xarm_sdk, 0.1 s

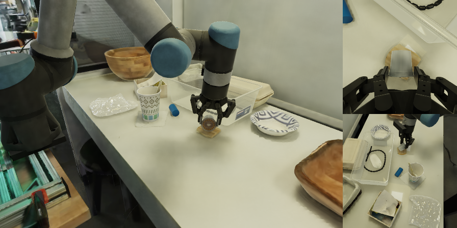R 451 -292 56, 13 20 -97, 62 -78 -8, 45. Camera -58 -685 406, 59 67 -46, 74 -67 -2
arm.set_servo_cartesian([451.1, -291.6, 55.7, -175.4, -12.9, 37.3])
arm.set_gripper_position(449)

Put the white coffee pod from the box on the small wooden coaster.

arm.set_servo_cartesian([449.9, -290.0, 48.6, -175.0, -13.0, 37.2])
arm.set_gripper_position(53)
